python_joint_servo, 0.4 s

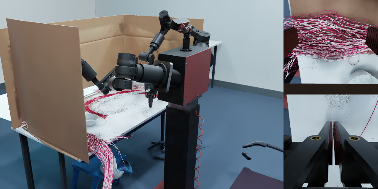R joints 14 60 -25 -102 98 53 -3, 312 -208 34, 1 0 -100, 100 9 1, 2. L joints 6 106 -140 -105 86 142 -33, 372 477 193, -1 3 -100, 100 2 -1, 86. Camera -817 1438 848, 56 -76 -34, -81 -59 0
right.servo_j([0.249, 1.039, -0.445, -1.783, 1.712, 0.927, -0.061])
right.gripper.move(0.002)
left.servo_j([0.098, 1.846, -2.437, -1.829, 1.494, 2.485, -0.567])
left.gripper.move(0.086)

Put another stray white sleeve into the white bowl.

right.servo_j([0.269, 1.020, -0.437, -1.804, 1.702, 0.910, -0.041])
right.gripper.move(0.000)
